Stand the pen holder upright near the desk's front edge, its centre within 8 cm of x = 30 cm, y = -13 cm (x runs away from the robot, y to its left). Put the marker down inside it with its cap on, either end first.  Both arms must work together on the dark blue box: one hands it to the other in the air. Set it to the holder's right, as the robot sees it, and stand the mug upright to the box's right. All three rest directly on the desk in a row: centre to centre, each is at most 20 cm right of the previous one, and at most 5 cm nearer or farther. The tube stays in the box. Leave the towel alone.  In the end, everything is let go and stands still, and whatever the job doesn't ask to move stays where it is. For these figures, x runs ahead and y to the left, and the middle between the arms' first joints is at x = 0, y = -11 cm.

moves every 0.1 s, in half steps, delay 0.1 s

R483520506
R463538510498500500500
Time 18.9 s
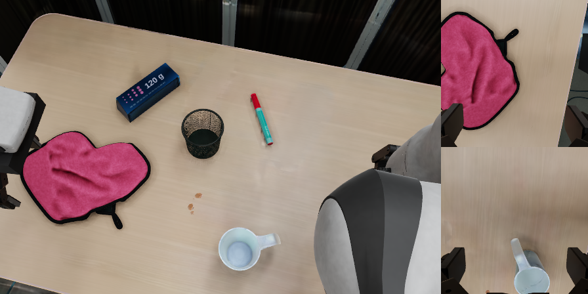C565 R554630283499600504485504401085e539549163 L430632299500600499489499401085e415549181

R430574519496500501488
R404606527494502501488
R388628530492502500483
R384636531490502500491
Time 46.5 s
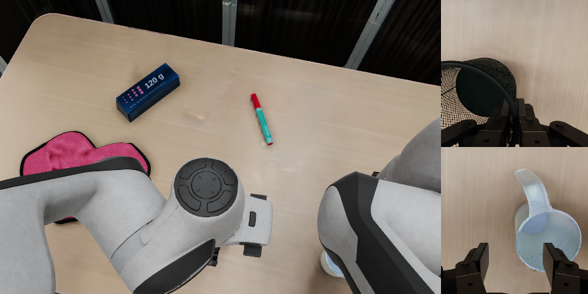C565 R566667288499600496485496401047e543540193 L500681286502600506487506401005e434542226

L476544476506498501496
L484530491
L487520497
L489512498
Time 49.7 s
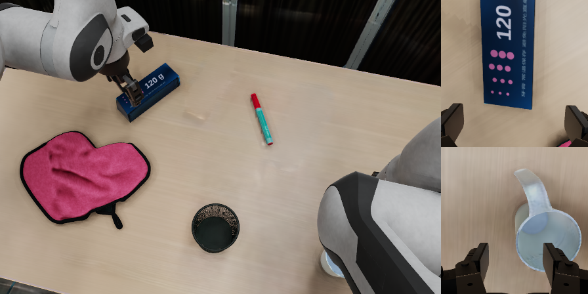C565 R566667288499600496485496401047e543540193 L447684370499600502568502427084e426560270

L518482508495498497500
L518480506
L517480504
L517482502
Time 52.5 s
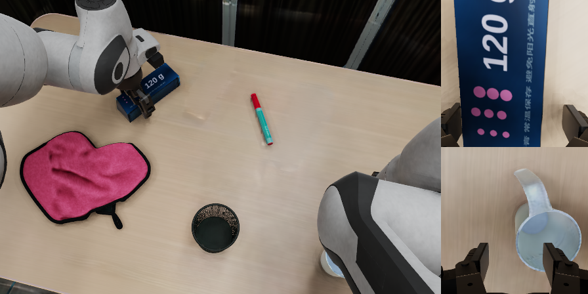C565 R566667288499600496485496401047e543540193 L450703373501600498569498427076e429572281

L498504509502500502460
L497502505502500502460
L498502500500500502460
L498488498500500502460
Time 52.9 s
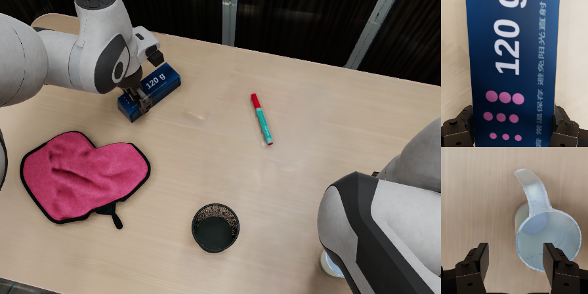C565 R566667288499600496485496401047e543540193 L450703374501600499569499427051e429572281

L498472498500500502460
L498438498500500502460
L497404497
R476500524501496506500 L506400480498512502490
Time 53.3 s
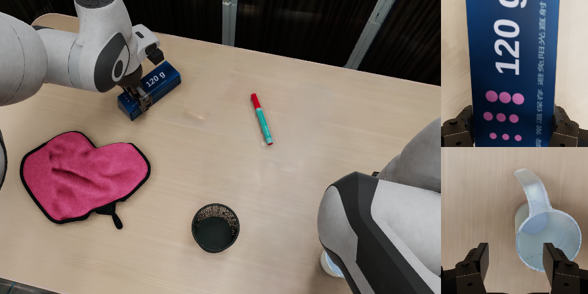C565 R566667288499600496485496401047e543540194 L450700376501600501569500427051e429570280

R453498549503494512500 L514406462498524502490
R419498587502488520508 L531412434497546503490
R397500619504486526508 L544418409497562503490
R383504640500484531510 L547420396495568503490
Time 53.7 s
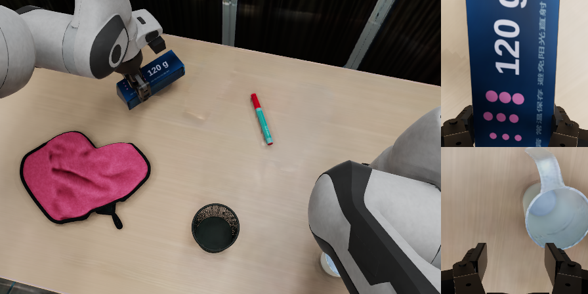C565 R558665293492600499489498401052e543540196 L454690375501600502558501418051e429566276

R381512649499482533500 L542420393495566503490
R380516653497480533508 L525430407497554503490
R380518653495480532500 L512442422497540503490
R380518653493480532508 L495460440497524503490
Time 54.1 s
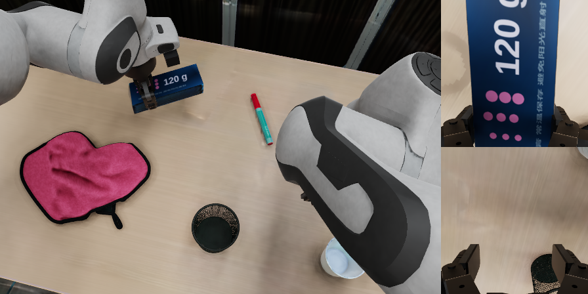C565 R539663312476597502498501400063e544541210 L462681366501600501530501404051e430559268

R378518653493480534505 L488474454497514503490
R376518654491480535508 L484482463497506503490
R374520654491480535505 L485484467497504503490
R374520656491480535508 L487484468
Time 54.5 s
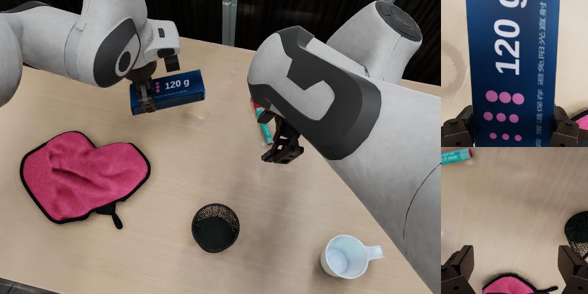C565 R521663331461592498507501400073e543546229 L463679363501600501523501403051e429556265

R372520657492480537505 L489482470
R376520654492482537507 L490482473
R379522651491482535500 L494486481
R403522627492486528506 L496492489
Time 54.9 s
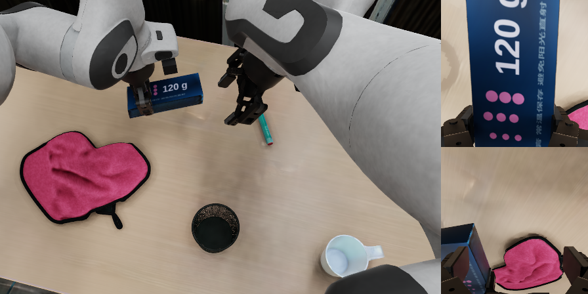C565 R502662351446584492516501401081e543556247 L462678360500600500522500402051e429555264

R424522604493488524500 L499498494
R456522571493492516500
R477518546494496510500 L501506504
R490514529493498506500 L501504506
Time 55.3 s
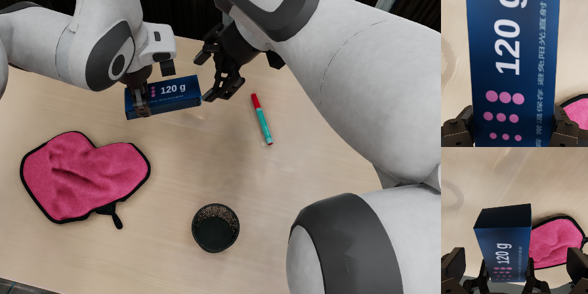C565 R491663363439578488522502402085e542568260 L461677358500600500521500402051e428554262

R496510517495500503500 L501504506
R497510513495500503500 L501504506
R498512511495500503500 L503504505
R498512509495500503500 L503504505
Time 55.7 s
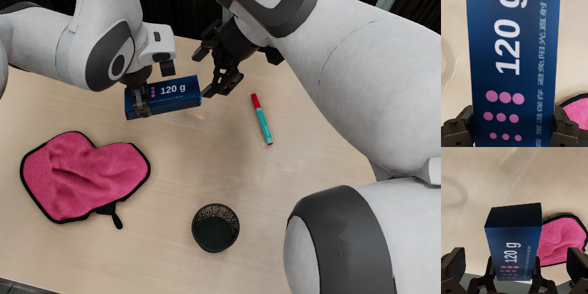C565 R490663365438577487523502403085e542570262 L461677358500600500521500402051e428554262

R500512508 L503504505
R501506506 L503504505
L503504505
R500496500 L503504505
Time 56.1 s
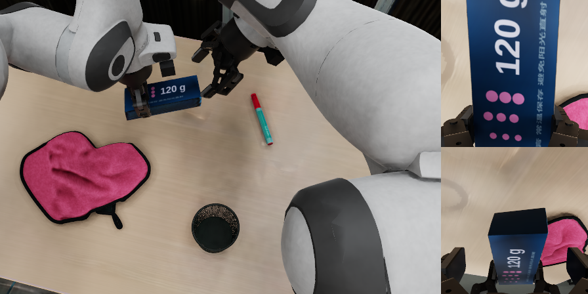C565 R490665366437576485523500403085e542573264 L461677358500600500521500402051e428554262

R500494498 L502502508
R499496496 L502500508
R501498496 L502500508
R501498494 L501500504
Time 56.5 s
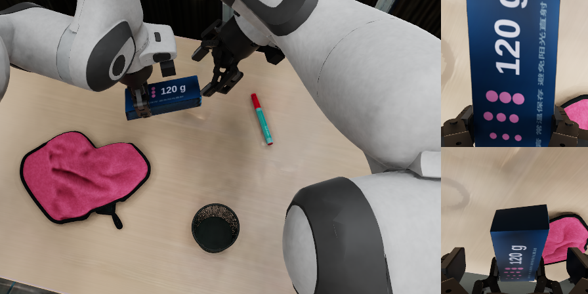C565 R490665367437576486522500403085e542573264 L461677359500600500522500402051e428554262

R503500495 L500500502
R503500495
R503500495
R503500495
R501500496
R501500494
R501500494
R501500494
R501498496
R501498496
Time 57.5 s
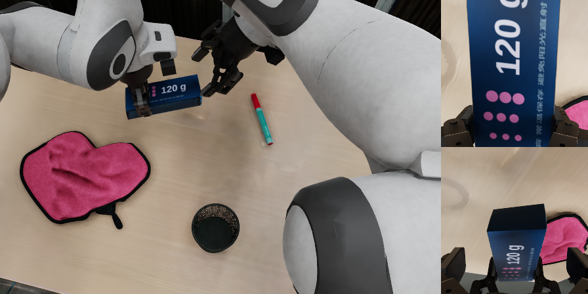C565 R490665366437576485522500403085e542573264 L461677359500600500522500402051e428554263

hold
hold
hold
hold
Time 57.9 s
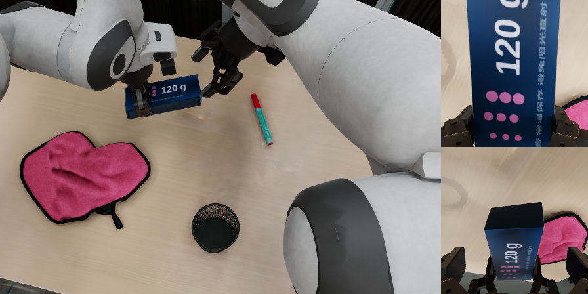C565 R490665366437576485522500403085e542573264 L461677359500600500522500402051e428554263

hold
R503502503
R485520499
R471538496
R456556493
R446568495
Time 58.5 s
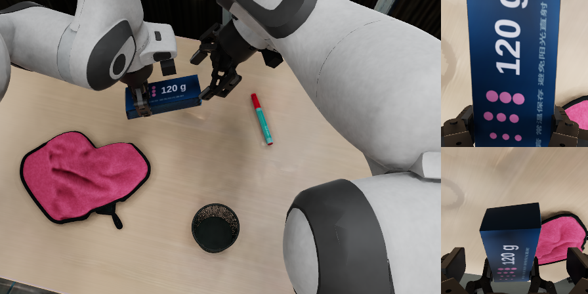C565 R489666364437576485523499403085e542573264 L461677359500600500522500402051e428554263

R451562500
R459552507
R474534514
R485522517
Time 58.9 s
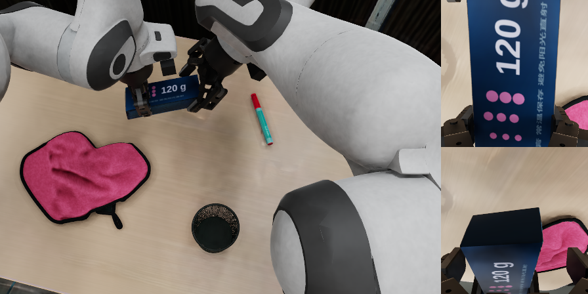C565 R483674362438577484523498403085e540574265 L461677359500600500522500402051e428554263

R492514518
R494512518
R492512518502502502460
R492512518502502502460
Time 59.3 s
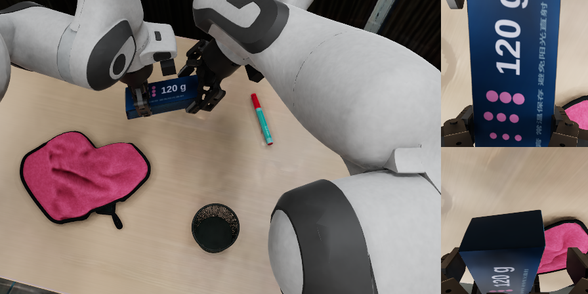C565 R482674362438577484523498403083e540574265 L461677359500600500522500402050e428554263

R491512516502502502460
R491510514502502502460
R491508508500500502460
R494506501500498502460
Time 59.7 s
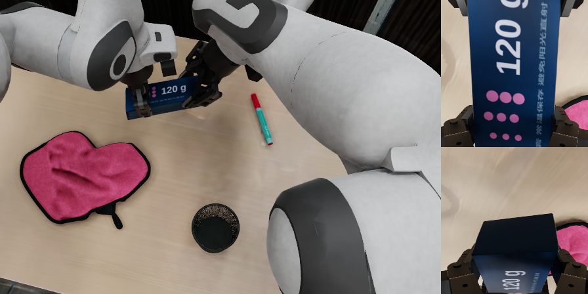C565 R482675364438577486521500402053e539575266 L461678359500600500521500402050e428554263

R496504499500498502460 L502496502
R498504498500498500460 L504496501
R500502498500498500460 L506496501
L506496501
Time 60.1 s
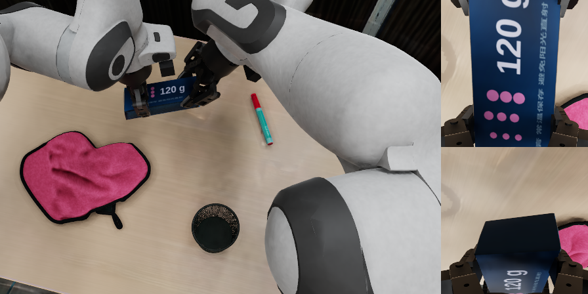C565 R481676364437577486521500402051e539576266 L460678359499600500521500402050e428554263

L506496501
L506496501
L506496501500500498534
L506494501500500498534
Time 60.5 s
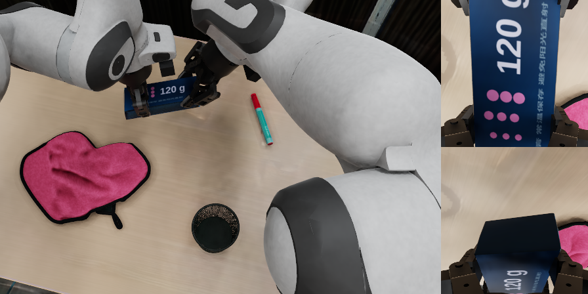C565 R481676364437577486522500402051e539576266 L460678359499600500521500402050e428554263

L506494501500500498534
L502494500500500500527
R502490502 L489470494498498500519
R505484505 L479446488496498501510
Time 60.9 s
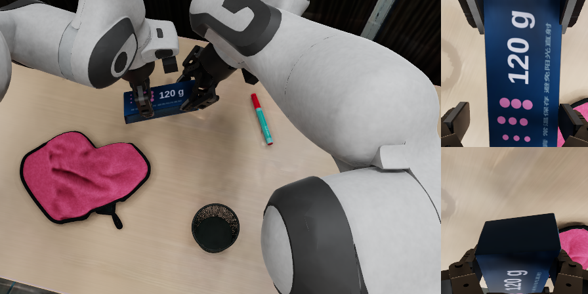C565 R480678363438577485523500403051e539577267 L462676360500600501521501402079e429554262

R507484505 L446410487
R507486503 L414382488494500501500
R512460489498498500490 L370394495494502501500
R518432478498494500490 L342420499494502501500
